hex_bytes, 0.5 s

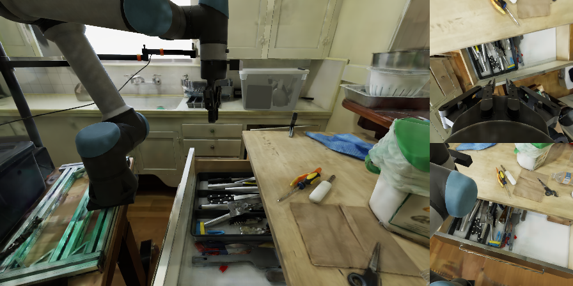R -2 181 530, 0 99 -10, -24 -10 -97, 28. Camera 383, 1 46 89, 100 -1 0

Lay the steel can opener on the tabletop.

89F7CEED172582A651AC7
